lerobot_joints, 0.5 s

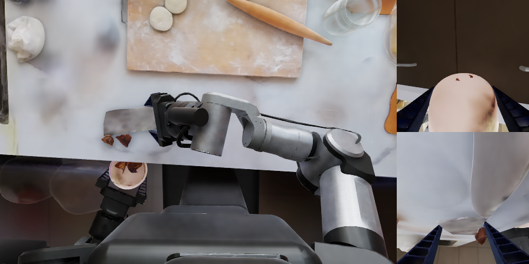R joints -38 -18 59 -105 -44 66 64, 215 155 21, -2 55 -83, -99 -13 -7, 72. L joints 24 22 -39 -27 14 -89 -90, 41 241 -80, 89 -37 -28, 39 92 1, 98. Camera 294 -8 849, -14 3 -99, -1 -100 -3
{"right_j1.pos": -38.4, "right_j2.pos": -18.0, "right_j3.pos": 58.8, "right_j4.pos": -105.3, "right_j5.pos": -44.1, "right_j6.pos": 65.5, "right_j7.pos": 64.4, "right_grip.pos": 69, "left_j1.pos": 23.9, "left_j2.pos": 22.4, "left_j3.pos": -39.5, "left_j4.pos": -27.4, "left_j5.pos": 13.9, "left_j6.pos": -89.4, "left_j7.pos": -89.9, "left_grip.pos": 95}

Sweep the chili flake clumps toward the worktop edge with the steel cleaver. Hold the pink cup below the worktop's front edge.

{"right_j1.pos": -36.7, "right_j2.pos": -17.5, "right_j3.pos": 59.9, "right_j4.pos": -107.1, "right_j5.pos": -41.1, "right_j6.pos": 65.6, "right_j7.pos": 66.7, "right_grip.pos": 30, "left_j1.pos": 24.3, "left_j2.pos": 22.2, "left_j3.pos": -38.0, "left_j4.pos": -27.4, "left_j5.pos": 13.7, "left_j6.pos": -89.4, "left_j7.pos": -91.0, "left_grip.pos": 55}
